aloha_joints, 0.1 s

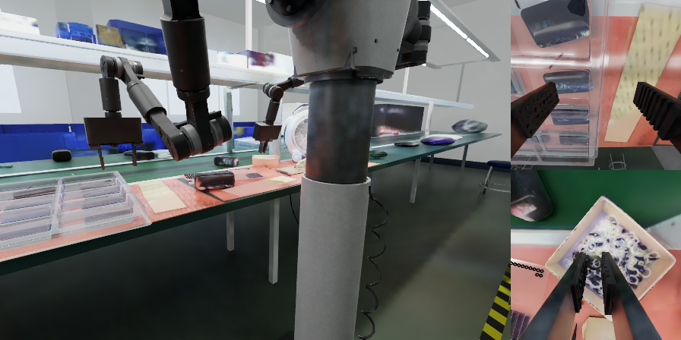R joints -3 78 -23 -81 69 60 78, 549 -208 78, 35 1 -94, 1 -100 0, 14. L joints -114 -107 86 -107 21 128 11, 473 439 97, 0 0 -100, 0 -100 0, 80. Camera -361 573 237, 76 -61 -21, -63 -78 0
[-1.985, -1.862, 1.497, -1.864, 0.372, 2.240, 0.184, 1.00, -0.057, 1.357, -0.399, -1.413, 1.201, 1.053, 1.370, 0.18]

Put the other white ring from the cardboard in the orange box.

[-1.985, -1.862, 1.497, -1.864, 0.372, 2.240, 0.184, 1.00, -0.075, 1.369, -0.406, -1.399, 1.188, 1.051, 1.377, 0.10]
